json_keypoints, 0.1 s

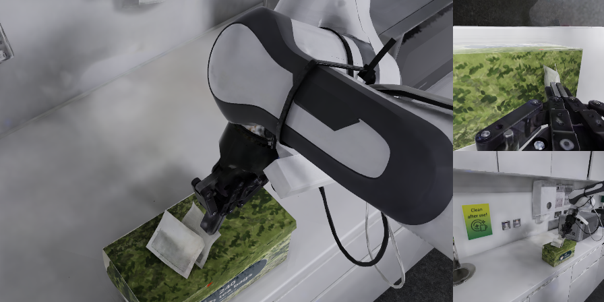R 570 -25 198, 0 49 -87, 2 87 49, 2. Camera 286 182 805, 47 -39 -79, -64 -77 0
{"arm": {"points": [569.5, -83.9, 302.3, 569.8, -34.4, 192.4, 570.2, -15.5, 203.1]}}

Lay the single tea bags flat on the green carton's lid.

{"arm": {"points": [568.9, -117.2, 295.8, 569.9, -57.0, 191.6, 570.4, -40.5, 203.0]}}
